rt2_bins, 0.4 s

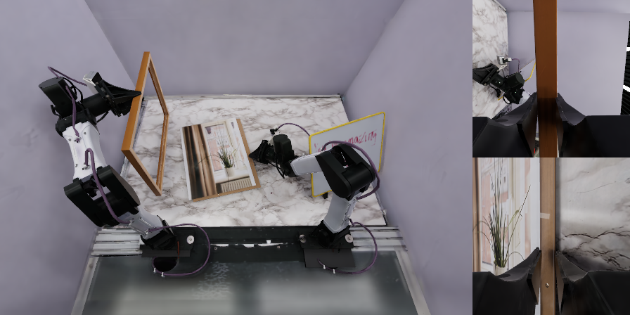R 369 -42 28, 64 58 -50, 16 -74 -65, 18. L 382 352 385, 66 -75 -6, 3 -5 100, 20. Camera -112 42 853, 49 -1 -87, -1 -100 0

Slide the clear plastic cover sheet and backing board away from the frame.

0 128 128 128 128 128 128 200 128 128 128 128 128 128 255
